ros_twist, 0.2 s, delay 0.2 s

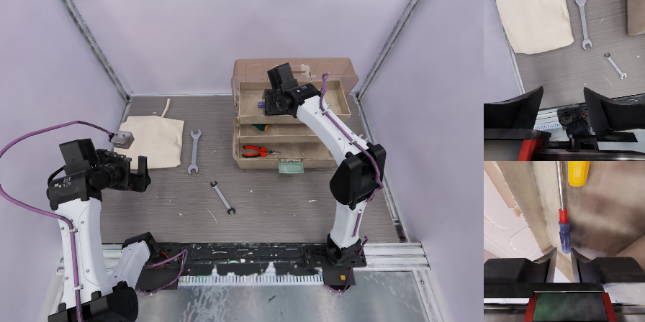R 487 -88 232, 67 4 -74, -74 -2 -67, 32. L 205 335 215, 64 -12 -76, -18 -98 0, 90. Camera -112 -5 864, 49 1 -87, 0 -100 -1

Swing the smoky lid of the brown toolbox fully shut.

right_twist: {linear: {x: 0.000, y: 0.000, z: 0.000}, angular: {x: 0.00, y: 0.00, z: 0.00}}
right_gripper: {position: 0.031}
left_twist: {linear: {x: 0.000, y: 0.000, z: 0.000}, angular: {x: 0.00, y: 0.00, z: 0.00}}
left_gripper: {position: 0.090}
